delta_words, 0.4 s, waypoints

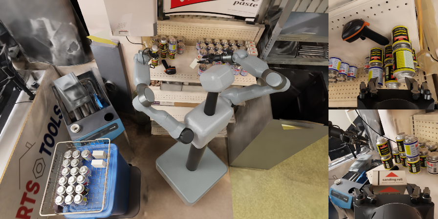R 269 1302 1222, -84 44 30, 44 26 86, 75. L -70 1288 1282, 31 59 75, -92 -1 39, 64. Camera 1503, 0 86 51, 100 0 0

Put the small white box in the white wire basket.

R left 7 down 1 near 4 tipnear 1 tipleft 1 close 41 L right 32 down 16 near 56 tipaway 6 cw 4 tipright 2 open 1
